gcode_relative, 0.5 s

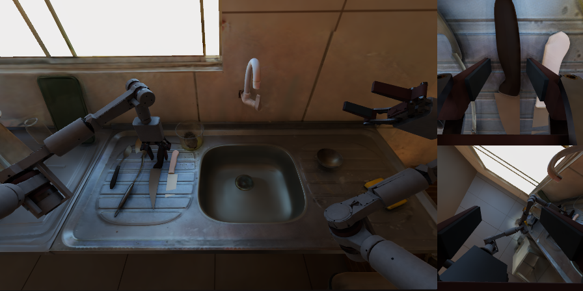R 475 -276 412, 25 95 20, 52 4 -85, 77. L 662 246 20, 3 0 -100, -1 -100 0, 49. Base. Head 0 46. Camera 113 0 648, 70 1 -72, 0 -100 -1

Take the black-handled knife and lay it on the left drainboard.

T1 G91 G1 X0.0 Y0.0 Z0.0 A0.0 B0.0 C0.0 S77.9
T2 G91 G1 X0.7 Y2.2 Z13.2 A0.2 B0.1 C0.2 S50.4
